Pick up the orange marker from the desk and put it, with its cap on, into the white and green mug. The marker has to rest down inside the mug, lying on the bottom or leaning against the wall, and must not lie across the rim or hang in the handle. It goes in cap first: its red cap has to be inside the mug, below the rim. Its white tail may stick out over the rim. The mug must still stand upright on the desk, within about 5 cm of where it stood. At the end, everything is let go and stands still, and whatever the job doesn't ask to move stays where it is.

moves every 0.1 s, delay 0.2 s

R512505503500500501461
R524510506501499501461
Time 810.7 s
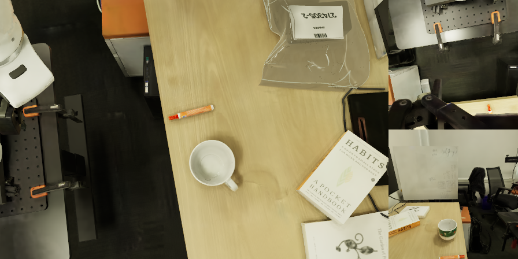C580 R420674290483597483500517598087e316601275

R536517509501498502462
R544520510501498503473
R548521511501498504482
R550521511501498505492
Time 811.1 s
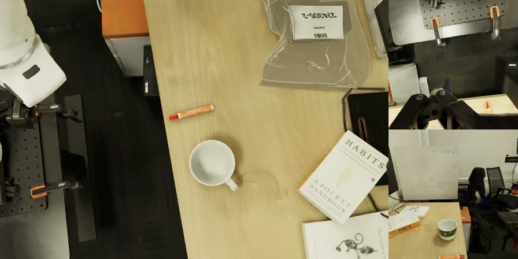C580 R425677291483597484499516599061e320599275

R551522510501497505500
R550522509501497505500
R550523508501496505500
R550524508501496505500
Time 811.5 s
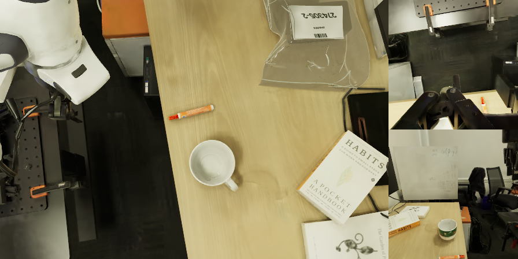C580 R437685295480597485497514599048e335593277

R550524507501496505500
R549526507501496505500
R549527507501496505500
R549527508501495504500
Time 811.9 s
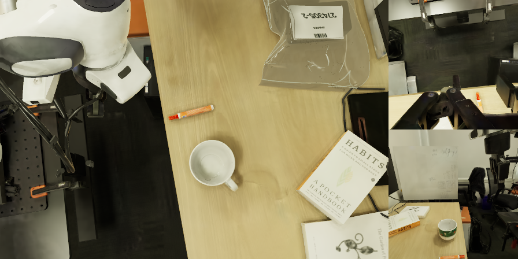C580 R448692298477596487494512599048e352590279

R549528508501495504500
R549529508501495504500
R548530507501496504500
R548531507501496504500
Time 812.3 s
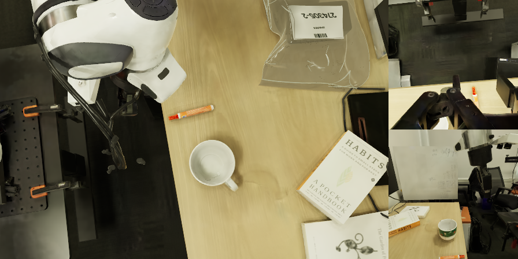C580 R460701300473595488491510599048e369591281

R548532507501496504500
R547532507502495504500
R547533507502495504500
R547533507502495504500
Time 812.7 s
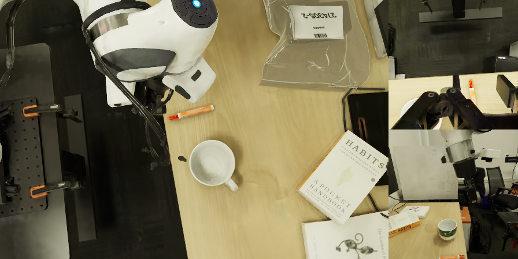C580 R470711303470595488488508599048e385595282

R546533507501496504500
R546535507501496504500
R545536507501496504500
R543536506501495504500
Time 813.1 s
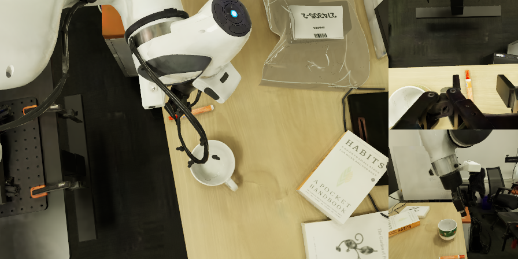C580 R481721305466594489484506599048e399602284

R541536506501495504500
R540537506501496504500
R539536506501496505500
R536537505501496505500
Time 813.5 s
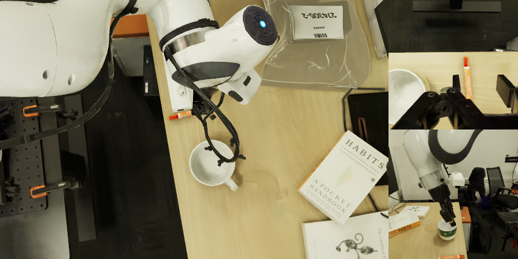C580 R491732308464593490482503598048e412612285

R534538505500496505500
R531537504500496505500
R525527503499496504500
R519524502499497503500
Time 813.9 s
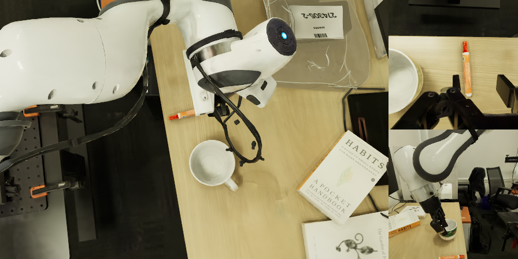C580 R499744309462592492480500598048e422624286

R514519500499497502500
R511516499498497502500
R509514498498497502500
R508511498498497501500
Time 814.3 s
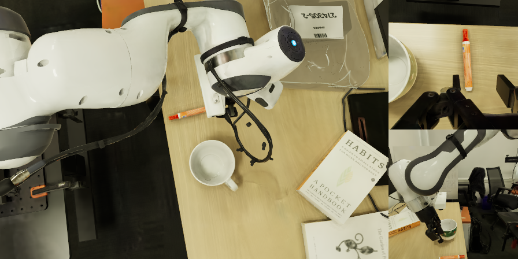C580 R503753311460591492479499598048e428633287

R507509497498497501500
R507508497498498501500
R507507497
R507507497
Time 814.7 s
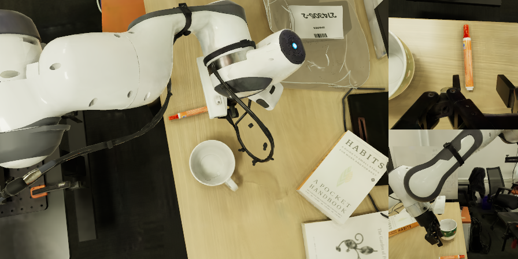C580 R504757311459591492478499598048e430637287

R507507497498498501500
R506504497498497501500
R506502497498497500500
R506499496498497500500
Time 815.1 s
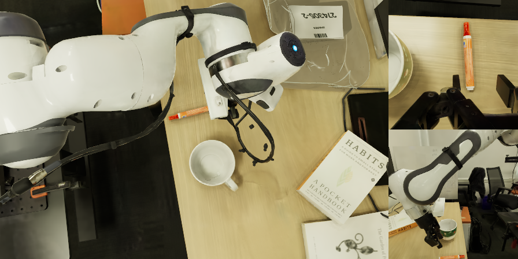C580 R504760311459591492478499598048e431639287

R505498496
R506497496
R505498496
R504498497
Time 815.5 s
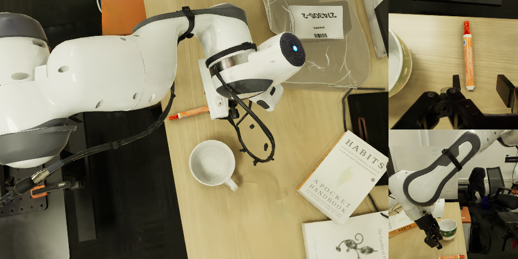C580 R505760311459591492478499597048e431640288

R502499498
hold
hold
hold
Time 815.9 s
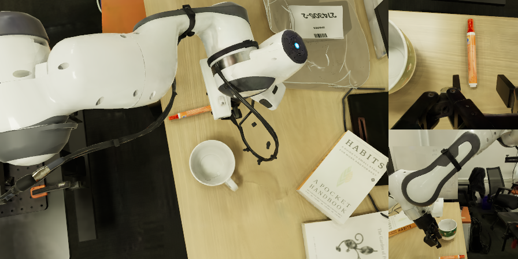C580 R506760311459591490476500597048e432640288

hold
hold
hold
hold
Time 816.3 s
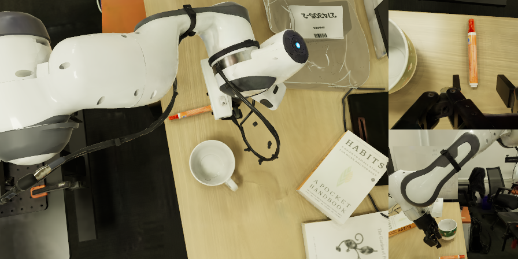C580 R506760310459590489476500597048e432641289

R494509501
R489519502
R484531502
R480541503
R480543502
R482540501
R485533500
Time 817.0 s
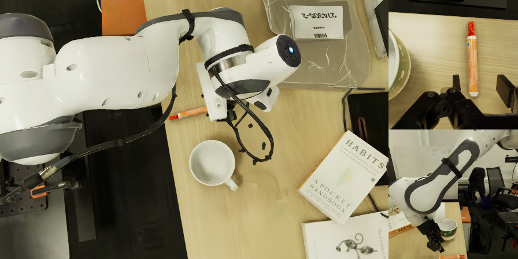C580 R503766310457590489475500597048e432643289

R491521500
R493516500
R494513500
R494513500
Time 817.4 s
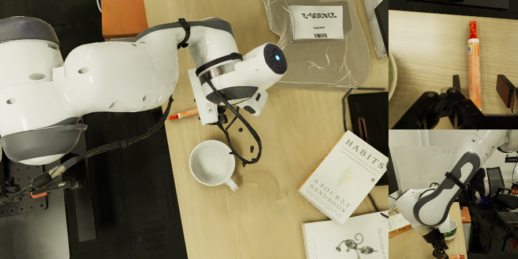C580 R498776310456589489474499597048e434646289

R493513500
R494513500
R494512500
R494512500
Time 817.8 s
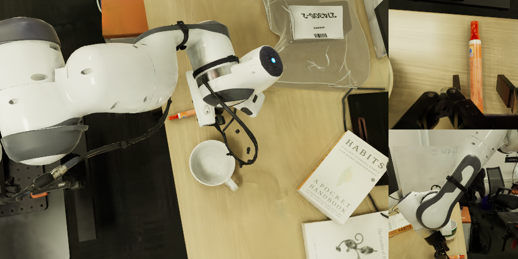C580 R497779310457589489474499597048e434646289

R495511500
R496509500
R497506501
R498504501
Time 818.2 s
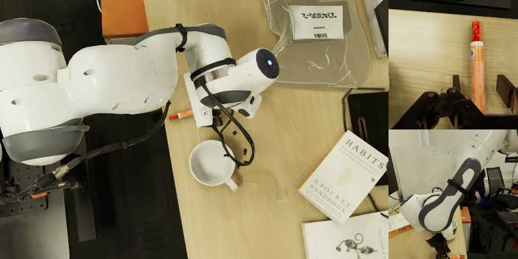C580 R495782310457589489474499597048e434647289

R499503501
R499503501
R499503501
R498502501
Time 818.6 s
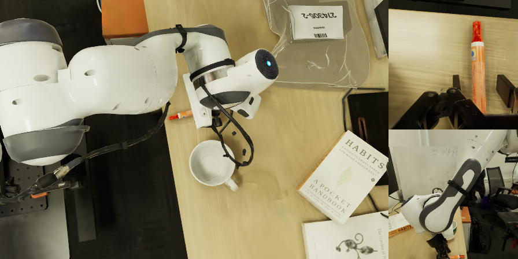C580 R495783310457590489474499597048e434647289

R497500500
R498497500
R498496500
R498496500
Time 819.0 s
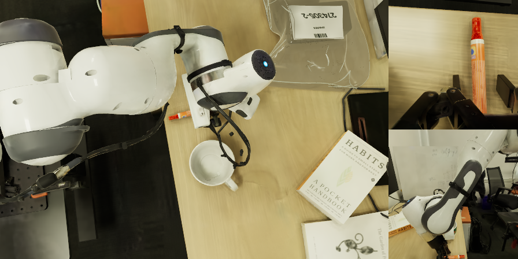C580 R495785310459590490475500597048e434647289

R499497500
R500497500
hold
hold
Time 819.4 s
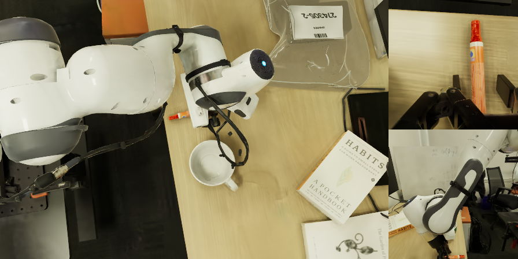C580 R495784310459591490476500597048e434646289

hold
hold
hold
R500501500500499501460
R500501500500499501460
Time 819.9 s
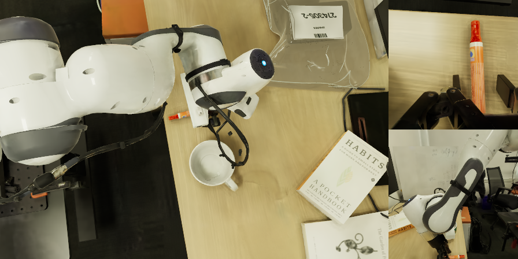C580 R495783310459591490476500597048e434646289

R500501500500499501460
R500501500500499501464
R500501500500499501474
R500501500500500501484
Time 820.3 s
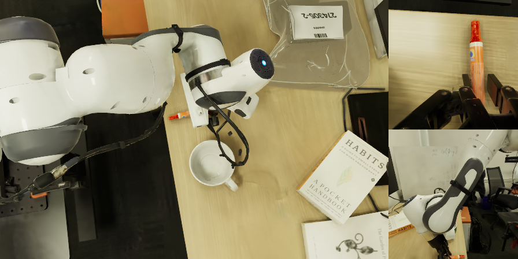C580 R495783310459591489476500597021e433646289

R500501500500500501485
R500501500501500501485
R500501500501500501485
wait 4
R502490499501500499490
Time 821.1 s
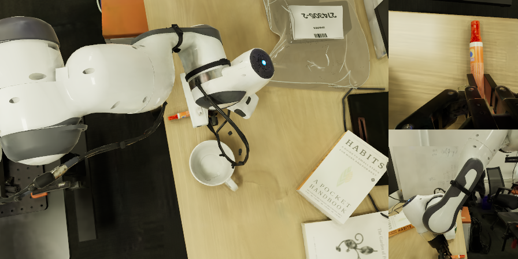C580 R494783310459590489475500597015e433646289

R503478498501500497490
R505457493503500489490
R507438488505500482490
R505428481507500476490
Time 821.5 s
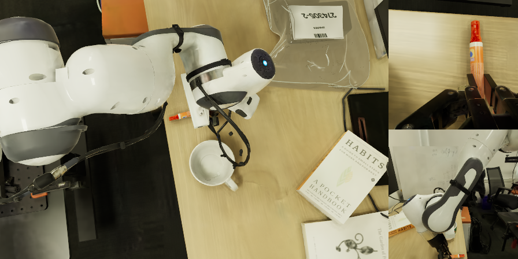C580 R496782309459591489475500597015e433644288

R499424474507500473490
R494429469508500472490
R491436467508500472490
R491443465508500472490
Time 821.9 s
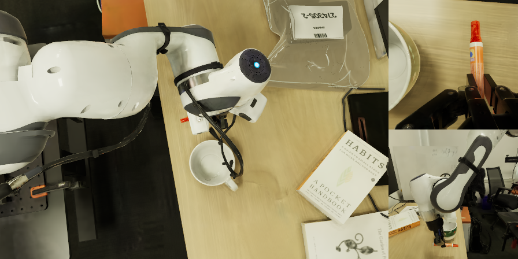C580 R504766305480598495475500597015e425628284

R493448464508500472490
R495456463508500474490
R496463464507500476490
R496470467506500479490
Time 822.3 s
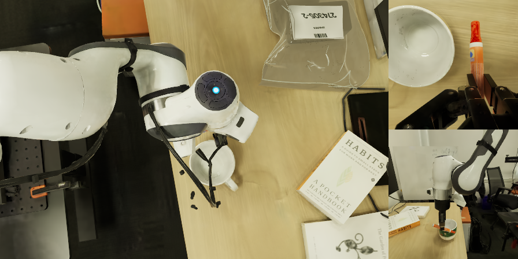C580 R508751293507600502475500597015e414613277

R497479472505500482490
R497486477504500486490
R498490482503500488490
R498492486502500490490
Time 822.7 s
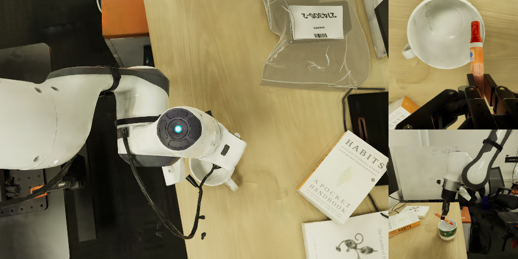C580 R511745282526596507475500597015e408608270

R498493489502501491490
R498494492502501492490
R498496494502501493490
R499497494502500493490
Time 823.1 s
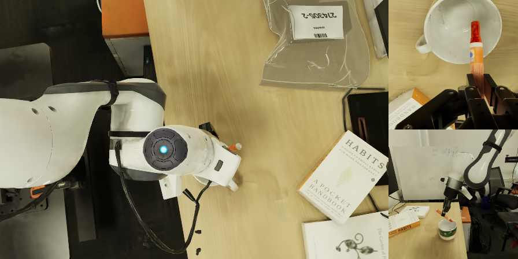C580 R512743277533594509475500597015e407608266

R499497494502500493490
R499497494502500493490
R498497496501501494490
R497497499501501495490
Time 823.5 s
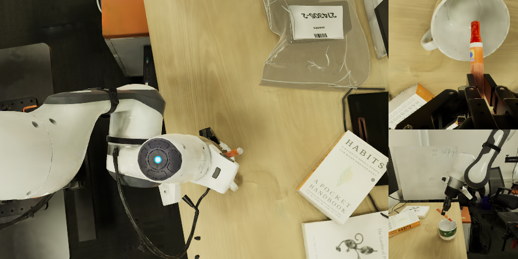C580 R513743274536593510475499597015e407608263

R496496502500501496490
R495496504500501497490
R495495503500501497490
R495495503500501497490
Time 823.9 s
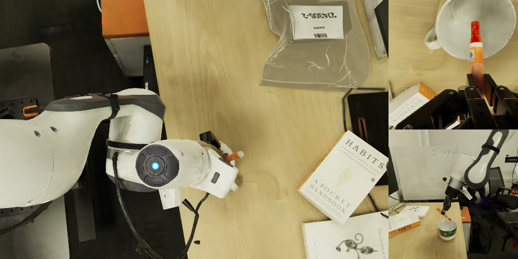C580 R513743273538592511475499597015e407609261

R495496503
R495496502
R496496500
R498495499
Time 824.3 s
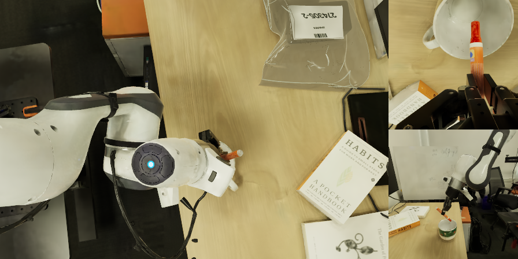C580 R513743274540591511475499597015e407609261

R499495499
R499497499
hold
hold
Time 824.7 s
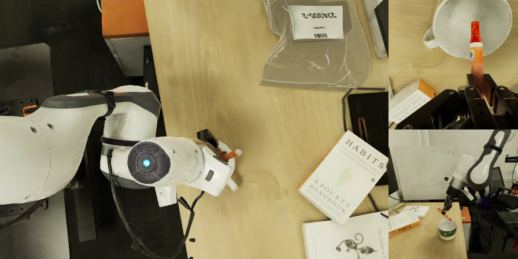C580 R512742274541591511476500597015e406608262

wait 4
R501512500
R501523500
R502536500
R503546500
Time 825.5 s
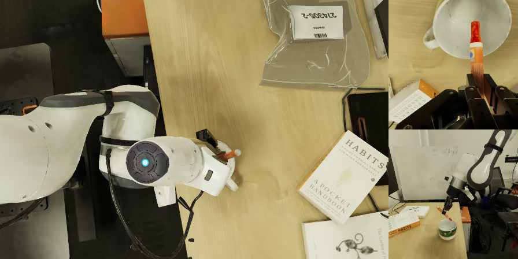C580 R512743274540591510476500597015e406608262

R507538501
R509538501
R512534500
R513532499500499497490
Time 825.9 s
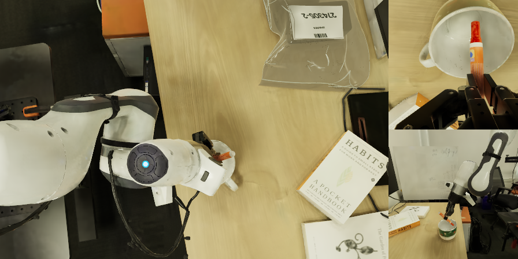C580 R509751274539592511476499597015e410612261

R513525499500499497490
R513523499499499497490
R512521499
R512520499
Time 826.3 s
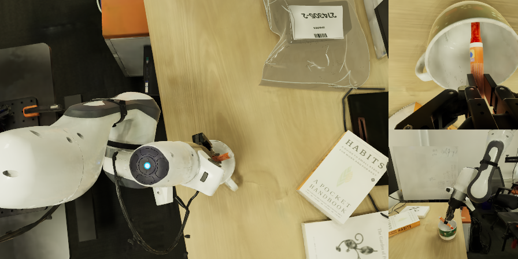C580 R509759274539591511476498597015e416617260

R511519500
R511518499
R511517499
R511517499
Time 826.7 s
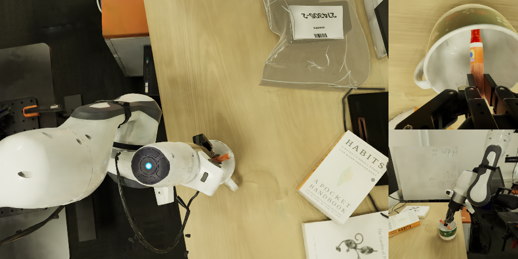C580 R510763274539591511476499597015e418620260

R510516499
R510513499
R510511499
R510508499
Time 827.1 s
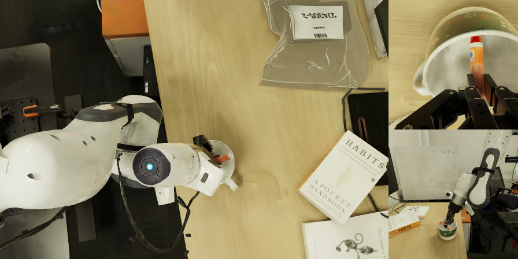C580 R510766274539591511476499597015e420622260

R510507500
R509507500
R509507500
R508507500
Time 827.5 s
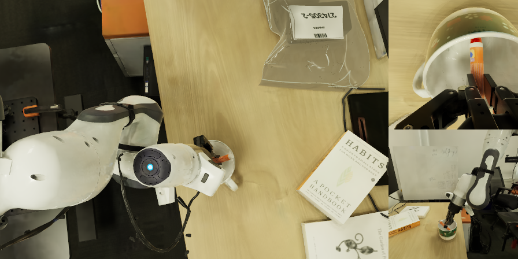C580 R510766274539591511476499597015e420623260

R506505500
R504503500
hold
hold
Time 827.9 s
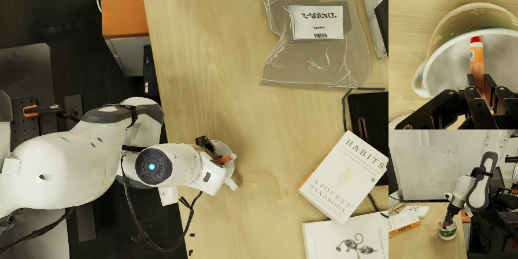C580 R512768274541591510475500597015e422625260

R499498500
R498498500
R498498500
R498498500
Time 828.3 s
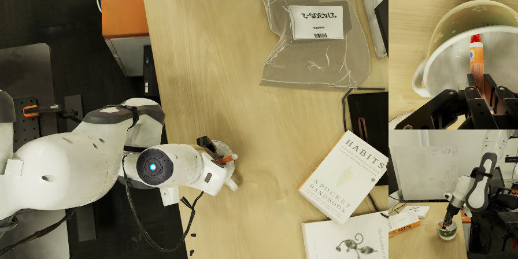C580 R513769274541591510475500597015e422626260

R498498500
R498498500
R498498500
R498498500
R498498500
R498498500
R498498500
R498498500
R498499500
R497499500
R497500500
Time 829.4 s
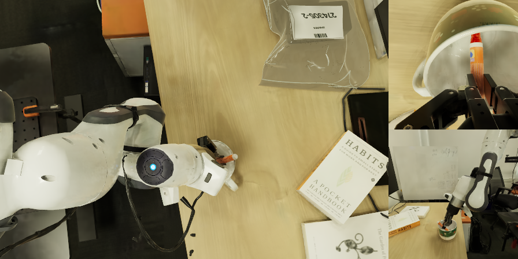C580 R513768274541590510475500597015e422625260

R498500500
R499500500500500501520
R499500500500500501520
R500500500500500500520
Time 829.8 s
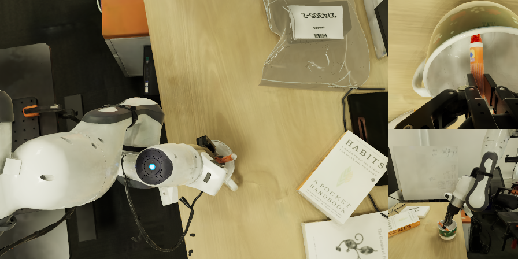C580 R512768274541591510475500597015e422625260

R499501500501500501512
hold
hold
hold
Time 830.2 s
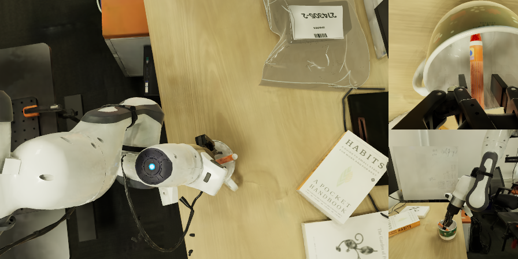C580 R512768274541591510475500597035e422625260

hold
hold
hold
R502500502
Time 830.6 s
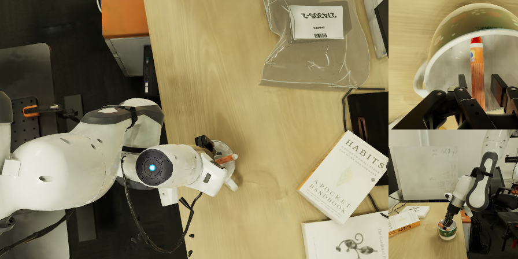C580 R512768273540591510475500597035e422625259

R502500501
R498492500
R495483498
R490466497
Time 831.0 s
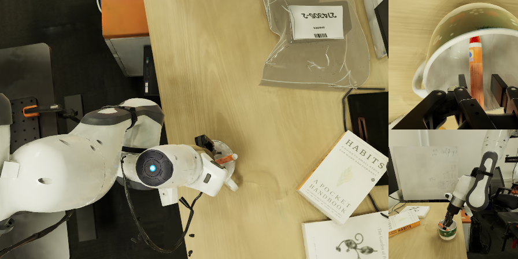C580 R512768274540591511475499597035e421624259

R484452495
R482441495
R480436495
R481434496
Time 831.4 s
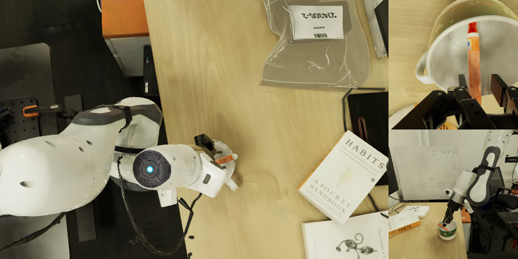C580 R511760273541590512475498597035e417619258

R483434496
R486454497
R488473497
R491490498
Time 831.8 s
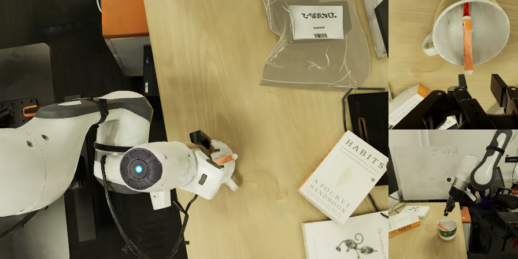C580 R509742273541591512475498597035e405608258

R494499501
R497500501
hold
R501498500
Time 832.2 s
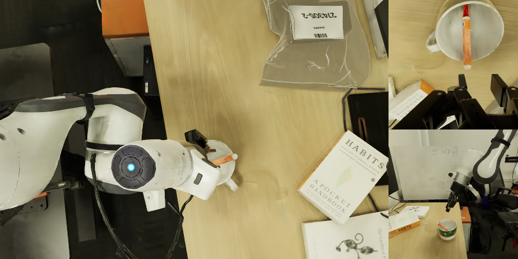C580 R506737272540591511474499597035e399604260

R501498500
R501498500
R501498500
R501498500
hold
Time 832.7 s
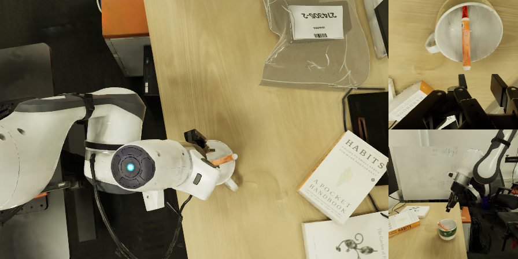C580 R506737272540591511475499597035e399604260

hold
hold
hold
hold
